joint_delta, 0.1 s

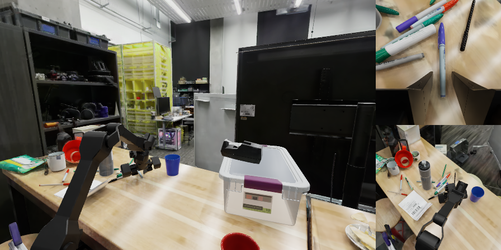R joints 20 131 98 -26 -20 -36, 497 247 16, 34 49 -80, 87 -49 7, 30. Camera -113 -427 442, 83 52 -19, 53 -85 0

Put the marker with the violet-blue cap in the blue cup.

R500502503499501503499
